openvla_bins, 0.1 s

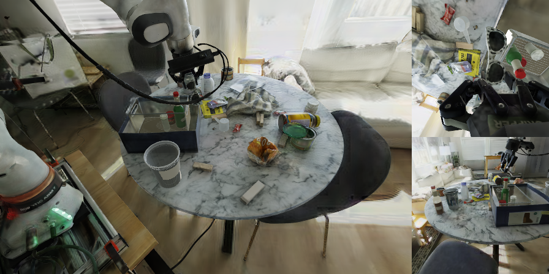R -64 -219 766, 11 50 86, -95 31 -6, 43. Camera 576, -6 -73 -68

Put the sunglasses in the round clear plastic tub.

128 133 120 133 128 131 7
